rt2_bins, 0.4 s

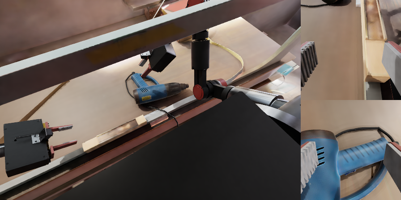R 477 -206 150, 19 54 -82, 94 -33 0, 55. L 360 144 125, -1 -84 -54, -100 1 1, 55. Base. Head -29 60. Camera 101 -29 613, 43 -24 -87, -50 -87 -1

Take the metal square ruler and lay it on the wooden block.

1 128 128 128 128 128 128 55 128 128 128 128 128 128 54 128 128 128 128 128
